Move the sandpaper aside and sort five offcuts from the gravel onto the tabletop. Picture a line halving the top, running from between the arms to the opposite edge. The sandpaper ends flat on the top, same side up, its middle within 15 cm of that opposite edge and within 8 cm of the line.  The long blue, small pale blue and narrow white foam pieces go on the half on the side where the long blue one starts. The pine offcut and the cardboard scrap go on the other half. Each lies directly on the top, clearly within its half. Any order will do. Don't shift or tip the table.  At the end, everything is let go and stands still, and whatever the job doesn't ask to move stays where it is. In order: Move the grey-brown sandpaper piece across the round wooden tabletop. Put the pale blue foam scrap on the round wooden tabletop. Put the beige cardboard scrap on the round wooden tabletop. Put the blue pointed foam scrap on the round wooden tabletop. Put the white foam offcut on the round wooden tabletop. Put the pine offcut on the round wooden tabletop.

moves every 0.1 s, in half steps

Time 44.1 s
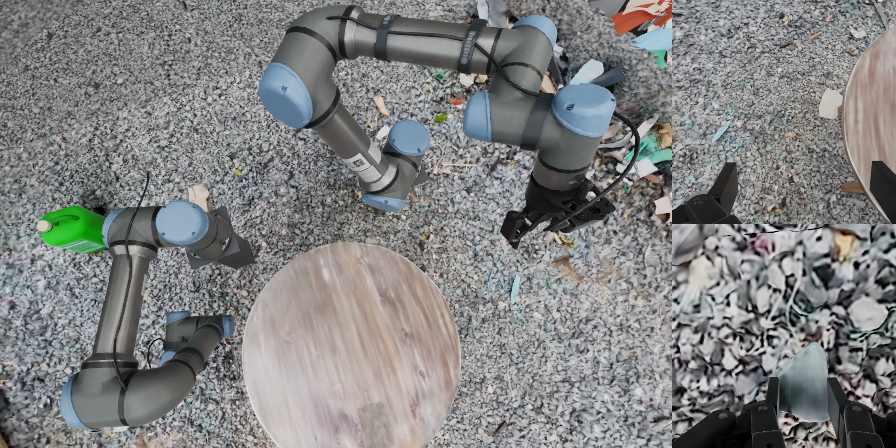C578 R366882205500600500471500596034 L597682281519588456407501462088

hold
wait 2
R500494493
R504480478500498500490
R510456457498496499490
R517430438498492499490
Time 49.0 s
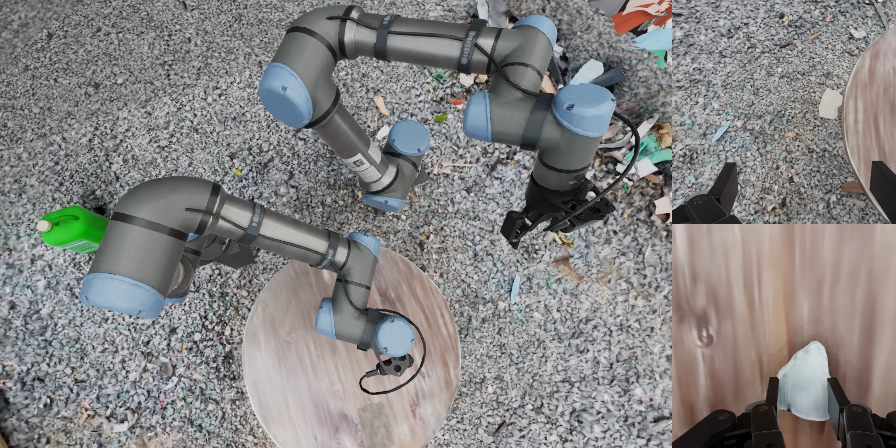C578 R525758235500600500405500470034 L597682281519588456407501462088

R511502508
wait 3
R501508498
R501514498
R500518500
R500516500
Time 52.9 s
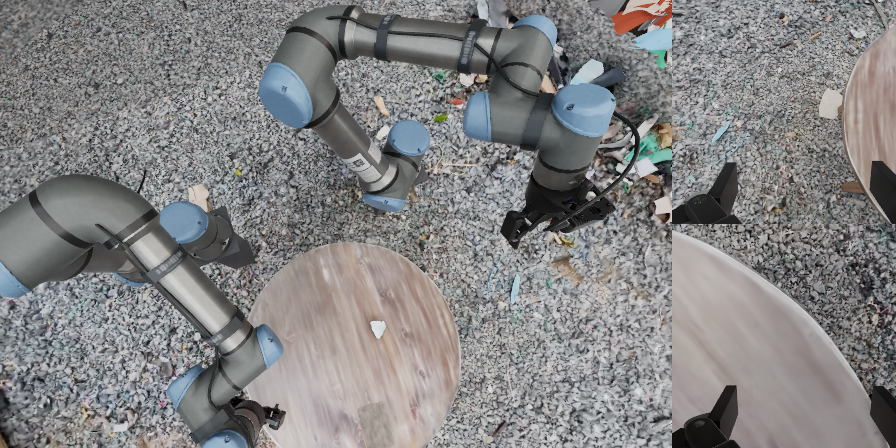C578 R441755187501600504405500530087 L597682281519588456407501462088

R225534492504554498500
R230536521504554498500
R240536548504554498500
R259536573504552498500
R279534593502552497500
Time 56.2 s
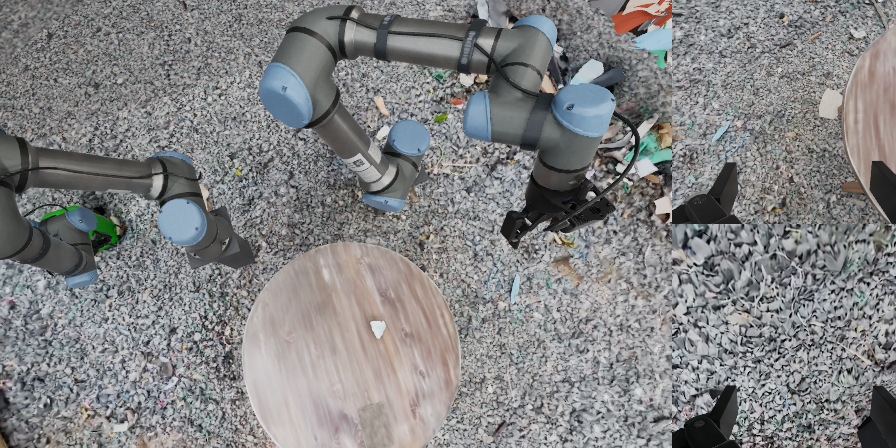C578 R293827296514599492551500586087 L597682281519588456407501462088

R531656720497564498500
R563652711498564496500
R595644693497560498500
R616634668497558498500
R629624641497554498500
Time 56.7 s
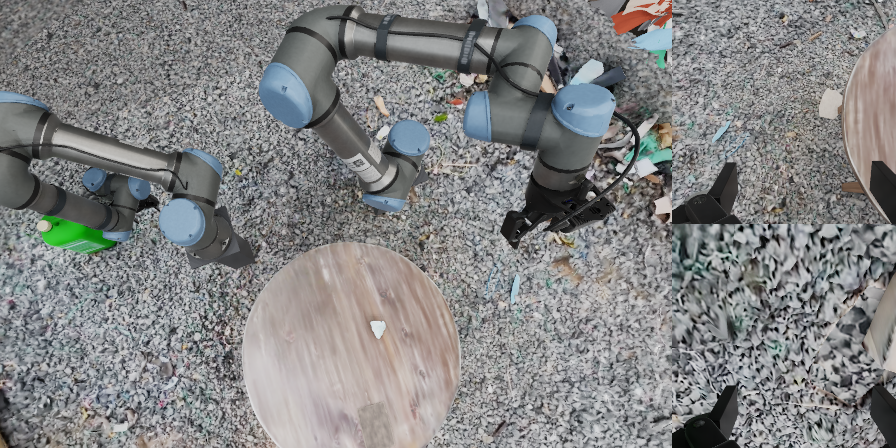C578 R307856337510598485582500557087 L597682281519588456407501462088

R634610615497550498500
R630596586497544498500
R621580562498538499500
R601564542498530499500
R576544525498522499500
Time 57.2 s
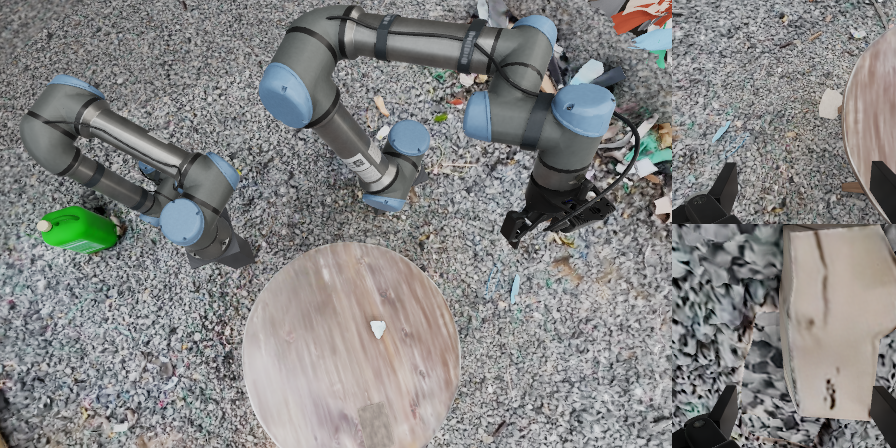C578 R335877356505598481597500526087 L597682281519588456407501462088

R548528514498514499500
R520512503
R506504499
hold
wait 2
R508508493500498500500
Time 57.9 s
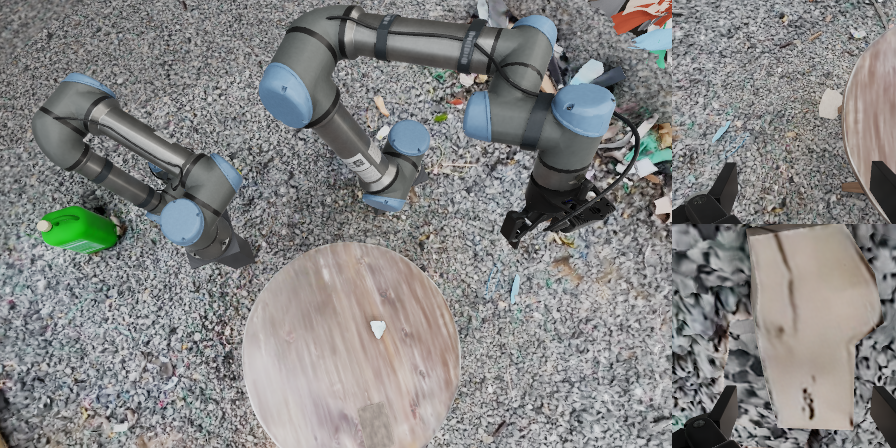C578 R341880358505598480598500520087 L597682281519588456407501462088

R514514485
R516516482
R516518482500496500500
R515522484
R511518488
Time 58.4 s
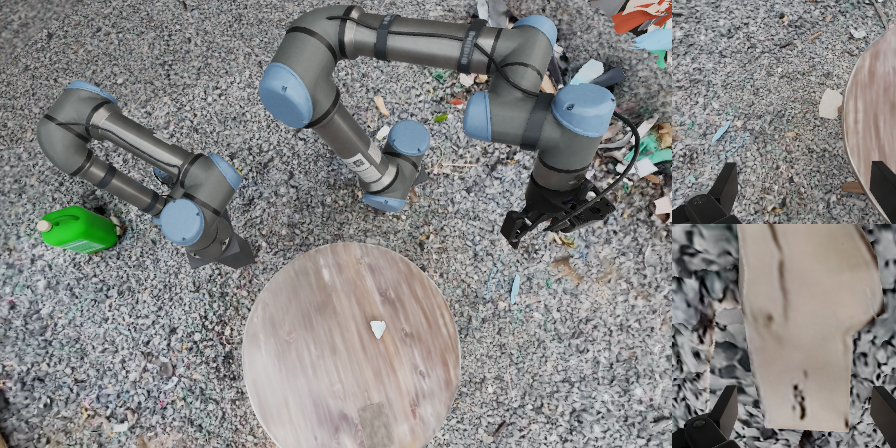C578 R344884355505598480597500522087 L597682281519588456407501462088

R505520494
R501524496
R502526494
R500526493
R500528493
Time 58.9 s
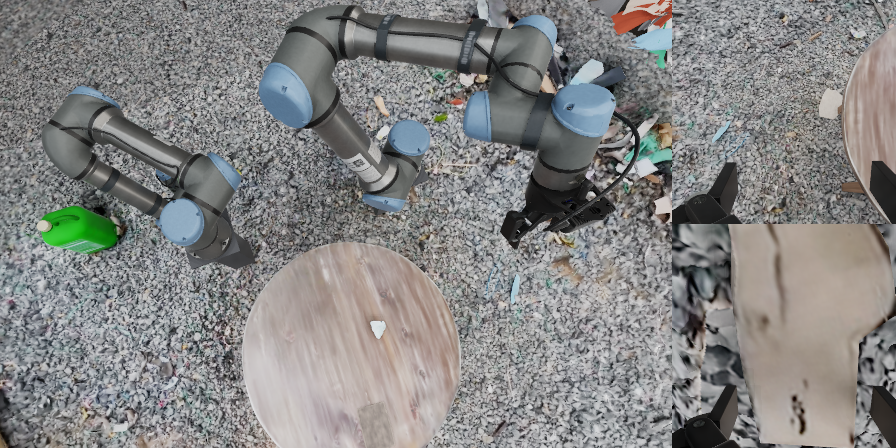C578 R344889353505598480597500523087 L597682281519588456407501462088

R499526494
R501524496
R501524496
R501518496500500500460
R501508498500500500460
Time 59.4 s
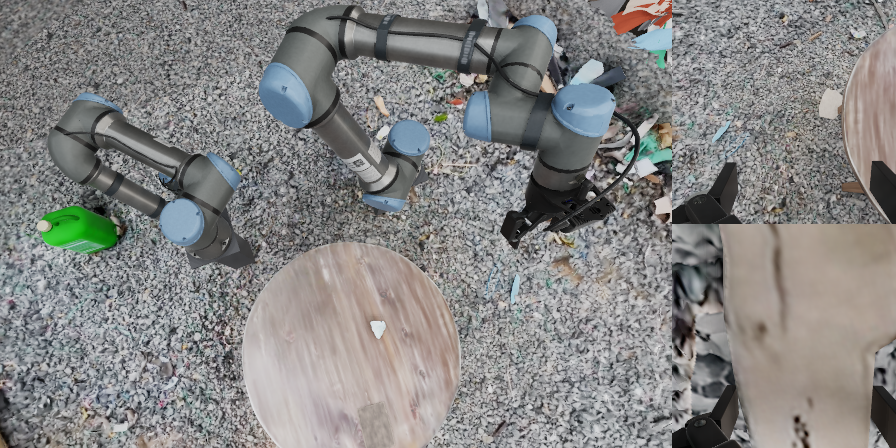C578 R345894352505598480597500523086 L597682281519588456407501462088

R500500500500500500460
R501500498500500500460
R501500498500500500460
R501500498500500500460
hold
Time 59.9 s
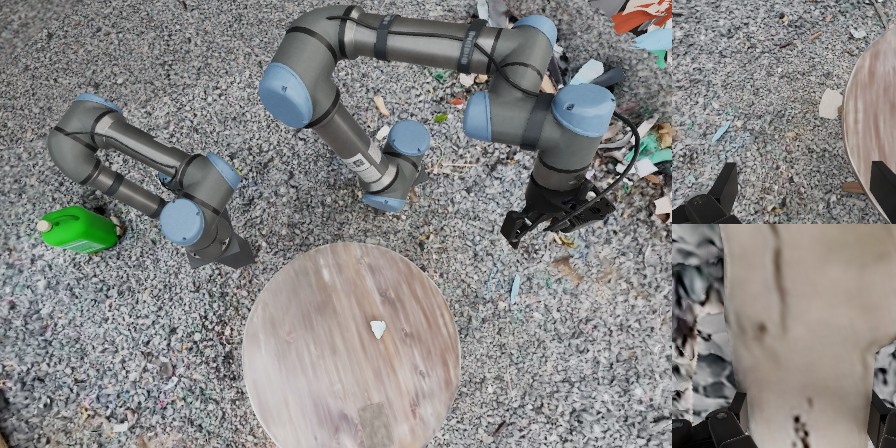C578 R344894352505598480597500523071 L597682281519588456407501462088

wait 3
R499484504
R500470507
R496448512
R493442515
R492434517
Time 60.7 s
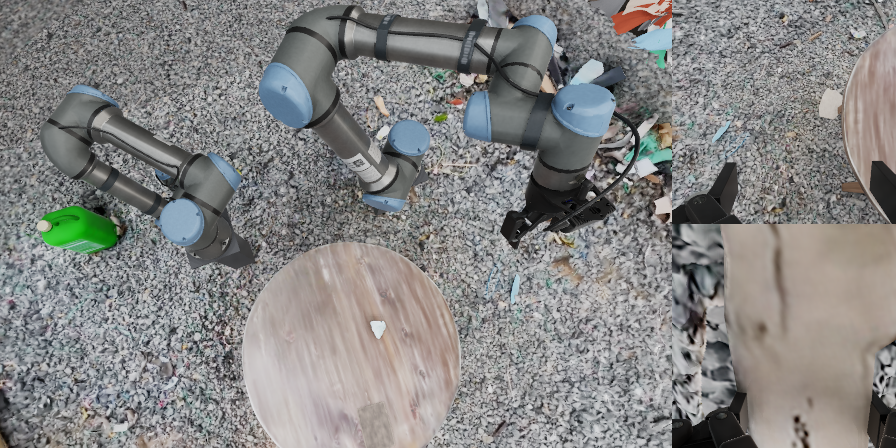C578 R345886354505598480597499523071 L597682281519588456407501462088

R492436517
R494458511
R495482506
hold
hold
R485458486500484500490
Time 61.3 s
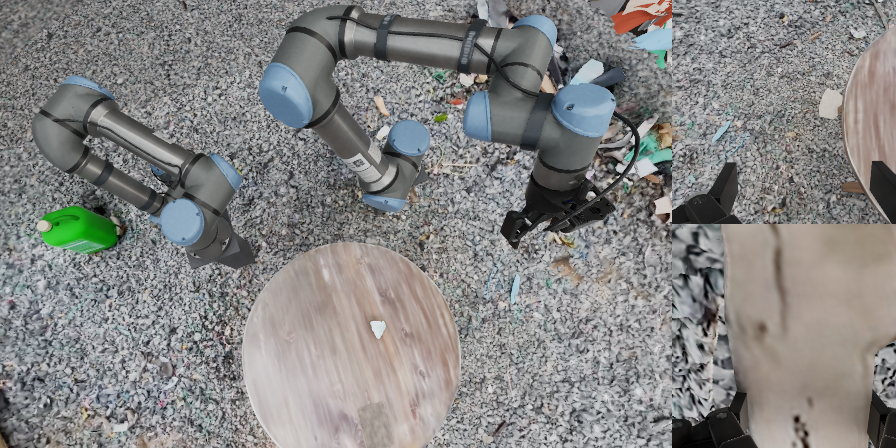C578 R344879355505598480597500523071 L597682281519588456407501462088

R472416471499470502490
R457388445499458502490
R451396435500460500490
R449404421500460500490
R452406421500460500490
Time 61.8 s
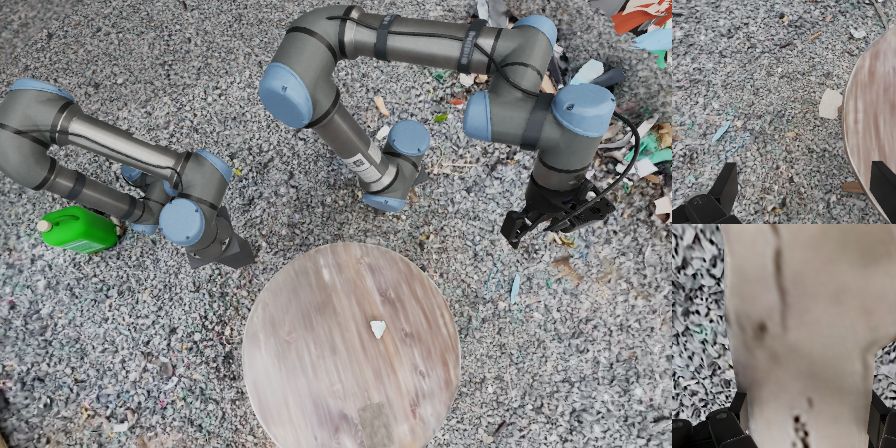C578 R336859344510598482588500548071 L597682281519588456407501462088

R459408416500460500490
R460408414500460500490
R465410411500460500490
R466410409500460500490
R473410407500460500490
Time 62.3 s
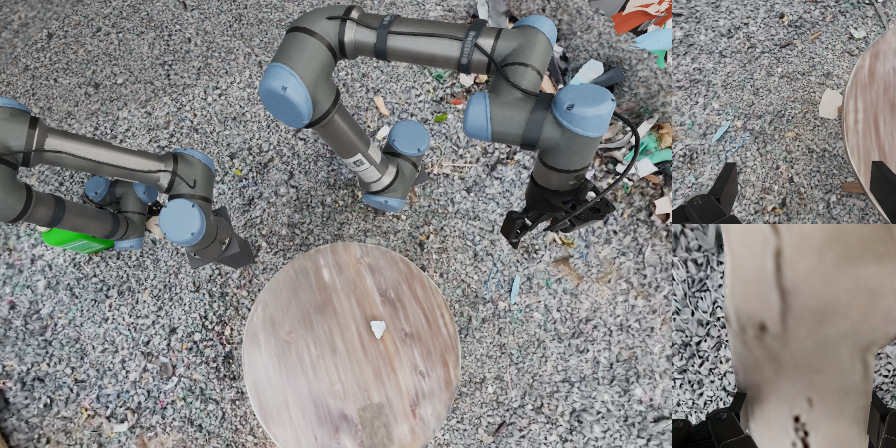C578 R326837322516598486566500575071 L597682281519588456407501462088

R476408406499460502490
R481410405499460502490
R483410404499458502490
R488410403500458500490
R493410404500460500490
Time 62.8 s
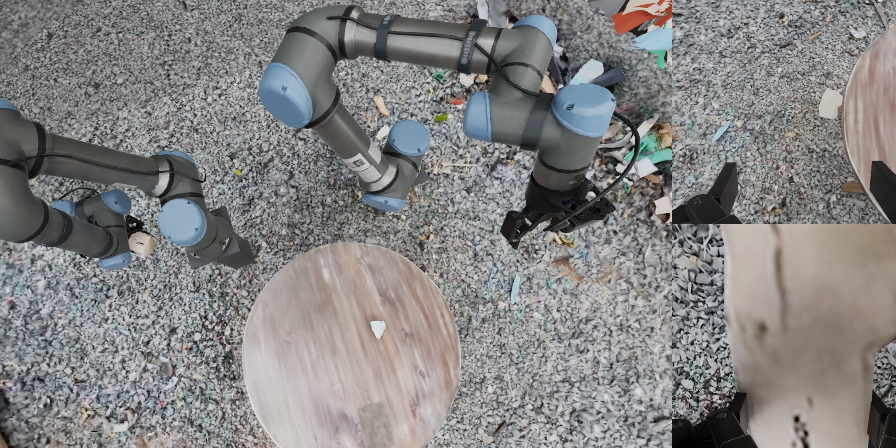C578 R323817301520598492539500592071 L597682281519588456407501462088

R497410402502460501490
R497412402500460503490
R502412401500460500490
R505412401500460500490
R512412398500460500490
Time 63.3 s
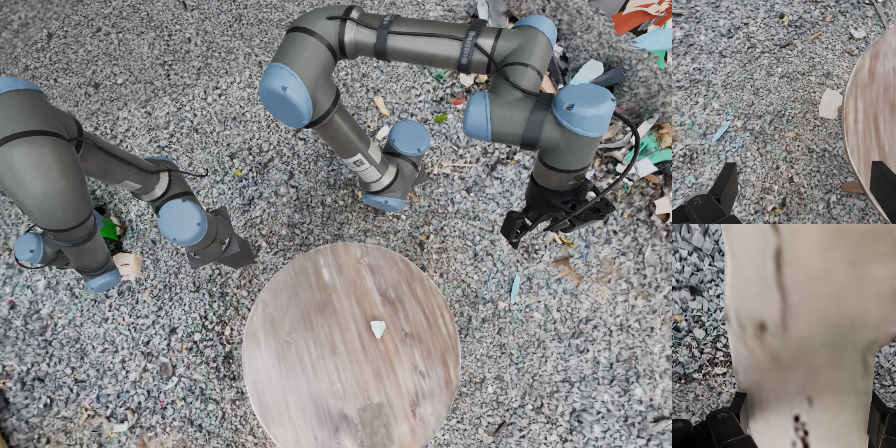C578 R323797279521598499509499600070 L597682281519588456407501462088

R515414398499460502490
R521414400499460502490
R523414400500460500490
R529416402500458500490
R531418403500460500490
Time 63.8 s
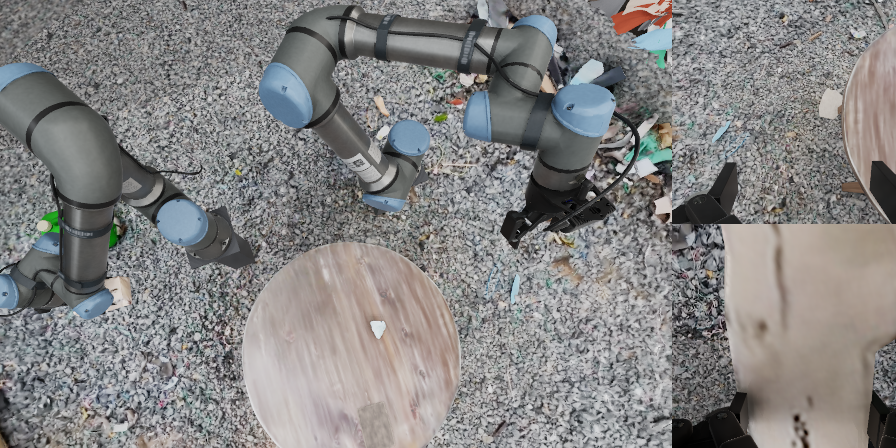C578 R328780259521598505481499598070 L597682281519588456407501462088

R538420403497460500490
R543418404500460500490
R550420408500458500490
R553420410500460500490
R559422412497460500490
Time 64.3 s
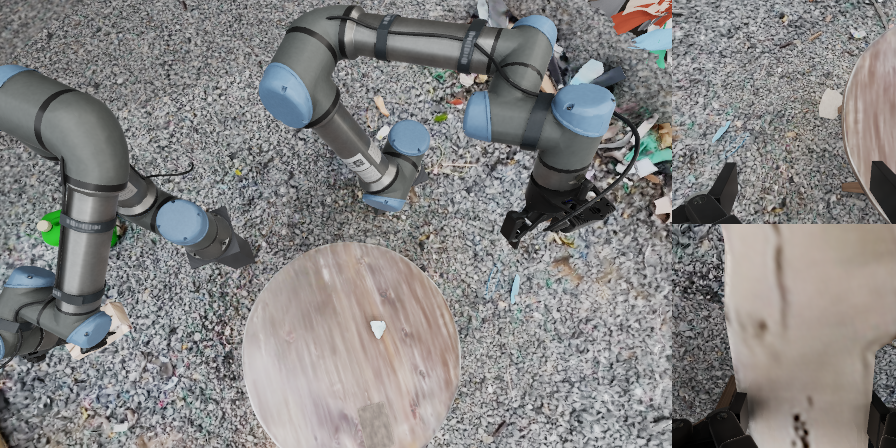C578 R339760236518598511448500586070 L597682281519588456407501462088

R562422412500460500490
R569422416500458500490
R572424419500460500490
R548452451500474500490
R523478477500490500490
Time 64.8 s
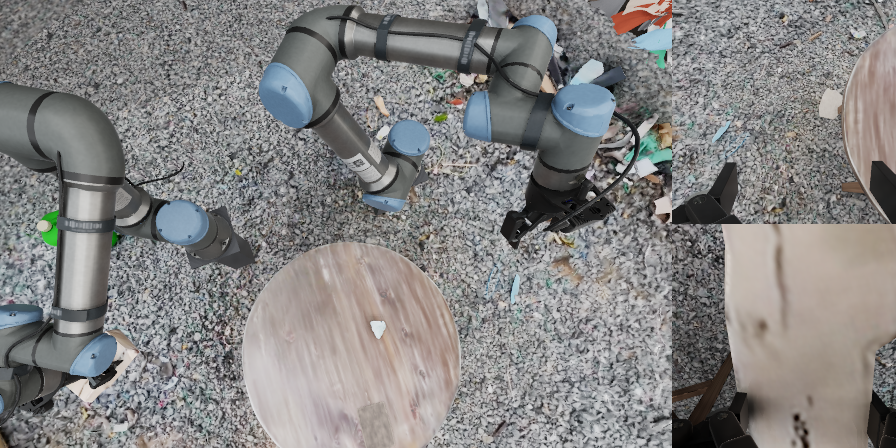C578 R353745220514598515427500569070 L597682281519588456407501462088

hold
hold
hold
R508500493500496500490
R527500475500490500490
R560500448500478500490
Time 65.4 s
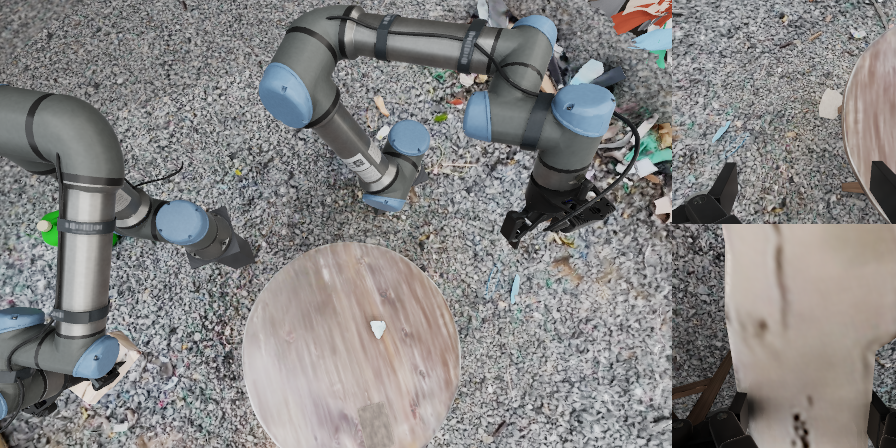C578 R354746219514598516426500567070 L597682281519588456407501462088

R598502424500466500490
R635504409500456500490
R669506407498448499490
R698508412498442499490
R726510428500438500490
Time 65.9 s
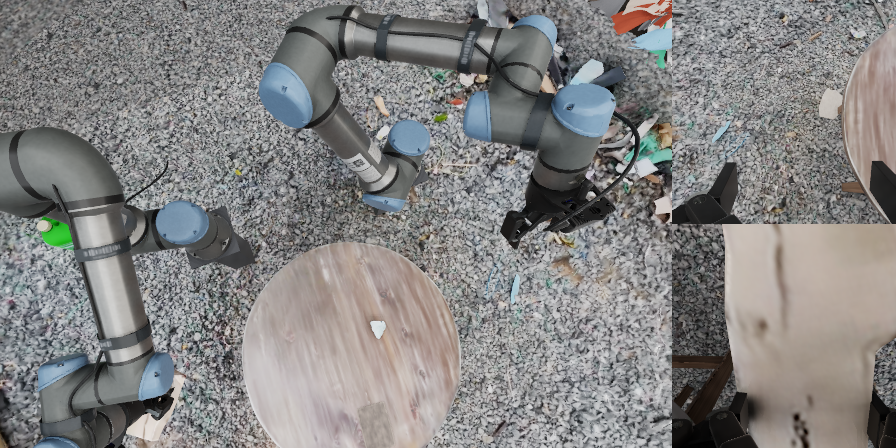C578 R390747199508598520406500534070 L597682281519588456407501462088

R746514448500438500490
R753516474499438502490
R751518500500440500490
R737516522500442500490
R714516539500450500490
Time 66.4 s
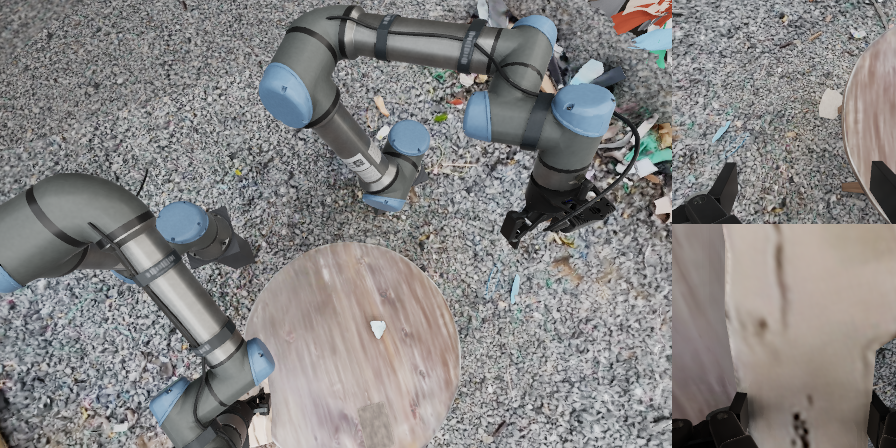C578 R445750196497598521401500488070 L597682281519588456407501462088

R678516547500458500490
R635514545500468500490
R583508530500480500490
R538502516500490500490
R510500503
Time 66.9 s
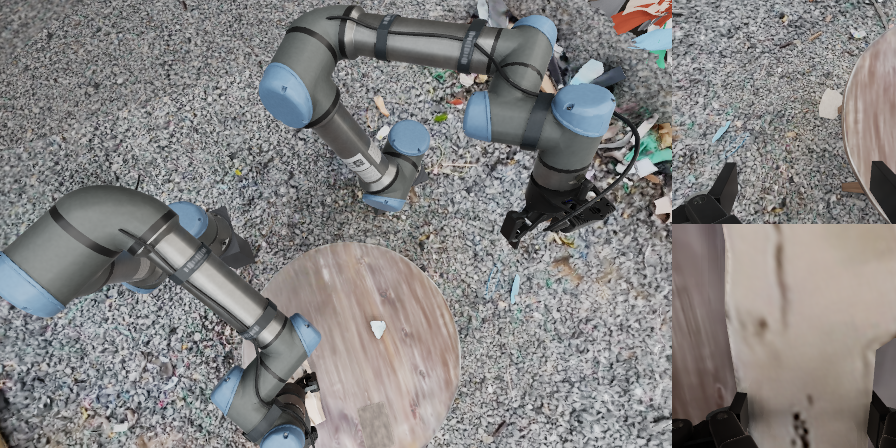C578 R468752203494598520405500469070 L597682281519588456407501462088

hold
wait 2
R500510500
R500520500
R500524500
R499518502
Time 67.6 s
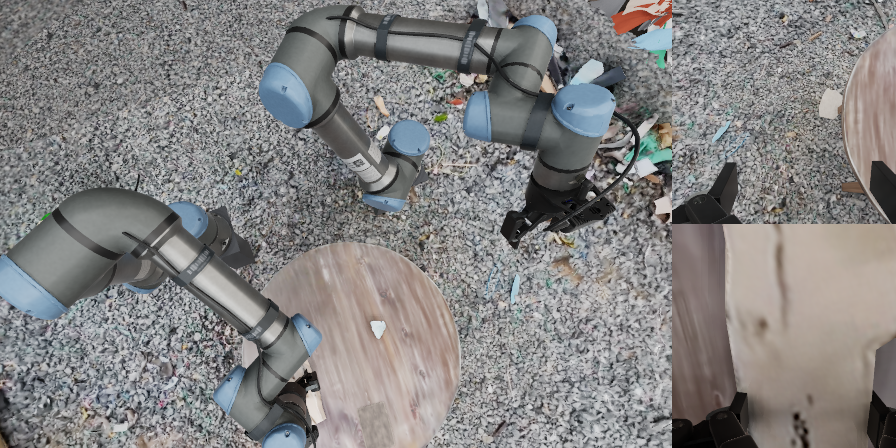C578 R468755203493598520405500469070 L597682281519588456407501462088

R499508502500500500517
R499502502500500500517
R499500502500500500517
R499498502500500500513
R501480496
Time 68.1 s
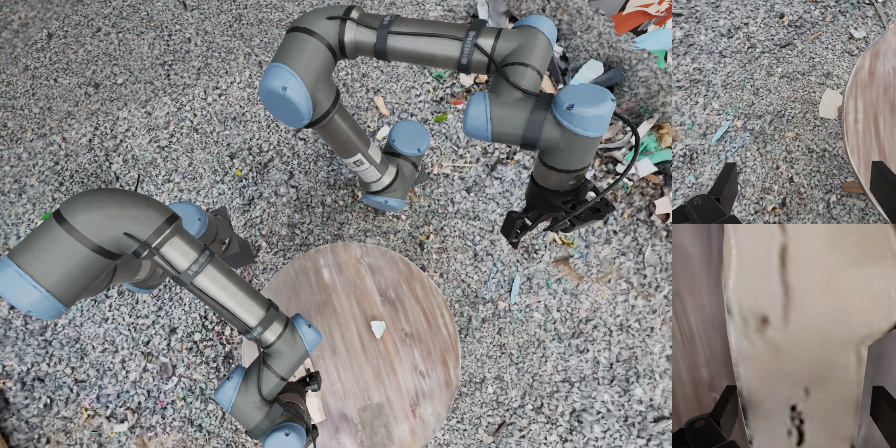C578 R468756203493598520405500469087 L597682281519588456407501462088

R503458492
R506420482
R506398479
R485394481
R461406488
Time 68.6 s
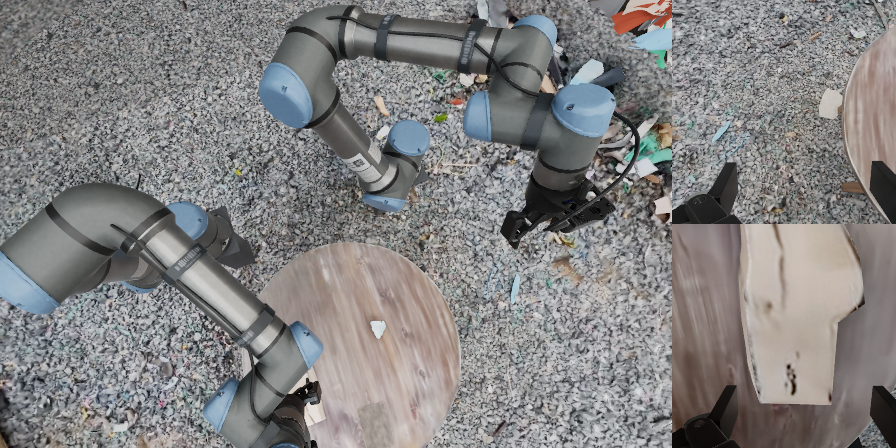C578 R467738200493598520405500469087 L597682281519588456407501462088

R433420489
R424424487
R415430486
R417430487
R415430486
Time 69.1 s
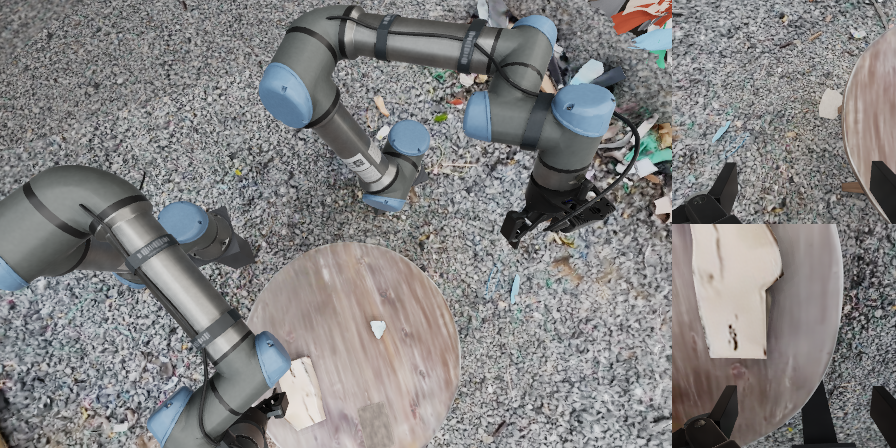C578 R449722197493598520405500469087 L597682281519588456407501462088

R415428486
R415430486
R417430487
R417430487
R417430487
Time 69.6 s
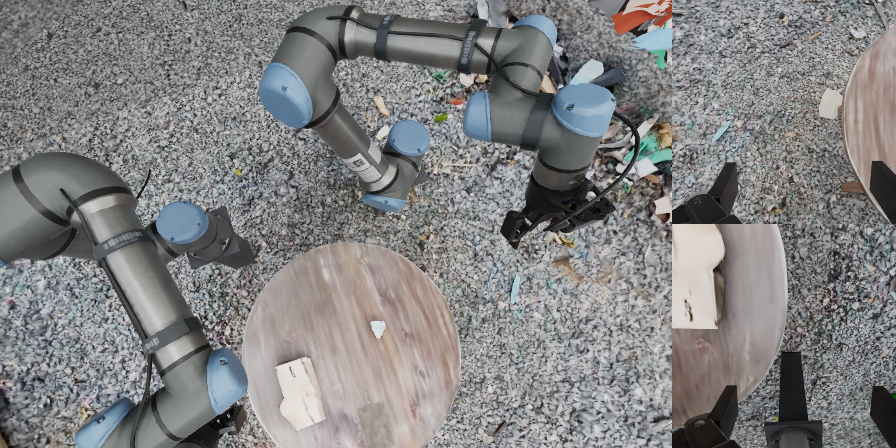C578 R432709195493598520405500469087 L597682281519588456407501462088

R446454492
R475478496
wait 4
L506500499
L519504495503502500500
L541508489
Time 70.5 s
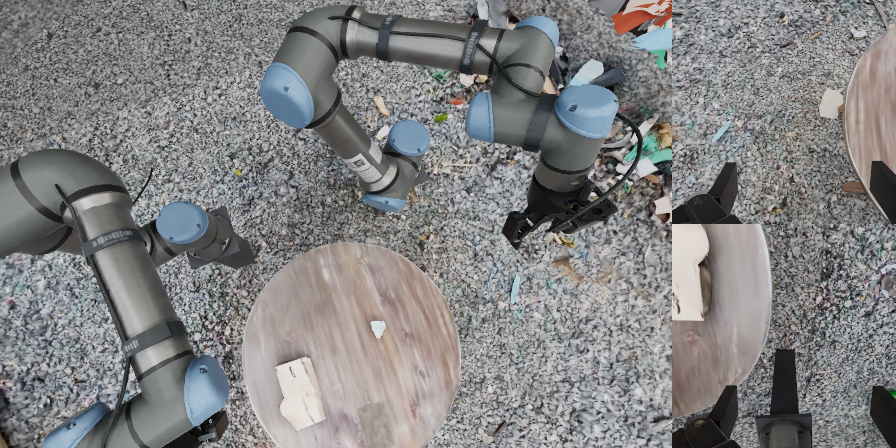C578 R426703194493598520405500469087 L599683281518588456407501463088

L565514481506504499500
L585522477507506498500
L606534473510508497500
L623546468511510498500
L641562464511510498500
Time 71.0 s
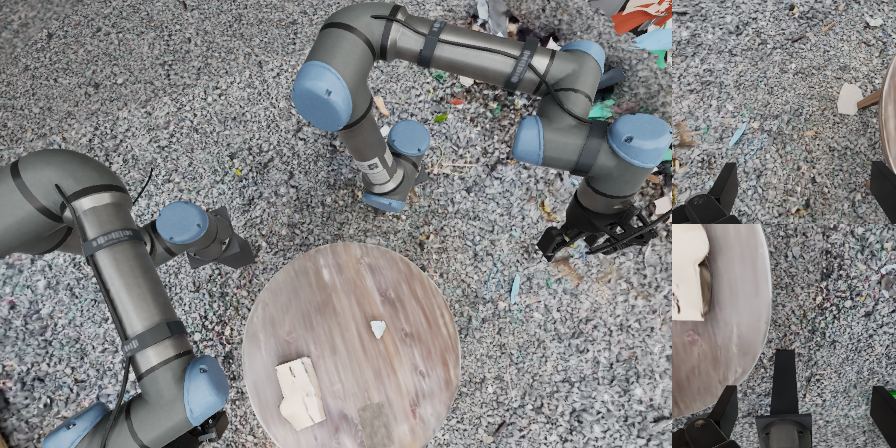C578 R426703194493598520405500469087 L621690275517590461405504468088

L653578461513512500500
L663600461513512500500
L669618460516514499500
L670642461516514499500
L668666464516516499500
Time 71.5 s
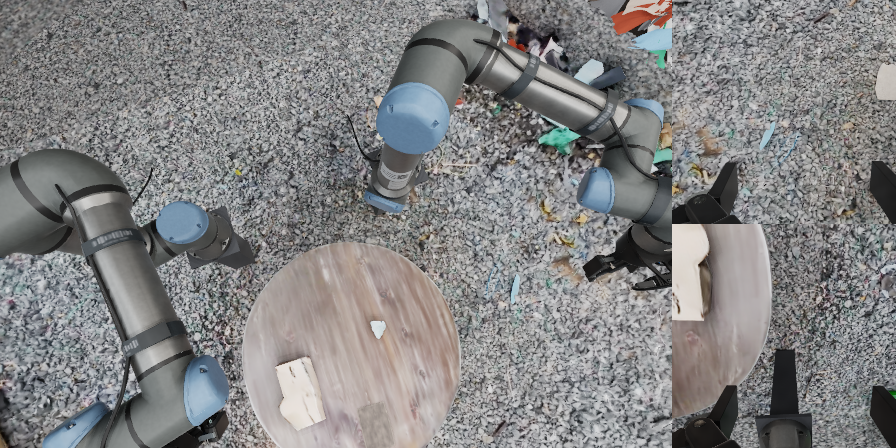C578 R426703194493598520405500469087 L657715266514594470403508479088

L663688468514516501500
L655712475516516502500
L643730481516516502500
L627748488517518501500
L606758496516518502500
